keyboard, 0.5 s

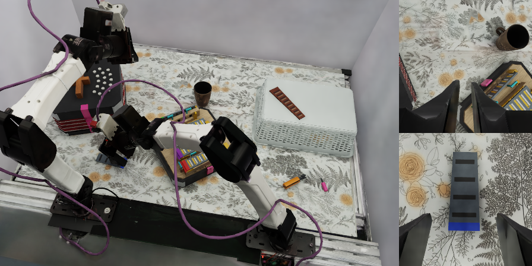R -267 919 562, -75 64 18, 23 -1 97, 64. L -196 687 762, 33 57 75, 94 -27 -22, 11. Camera 988, 1 82 57, 100 -1 0

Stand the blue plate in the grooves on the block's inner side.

R> f23 s2
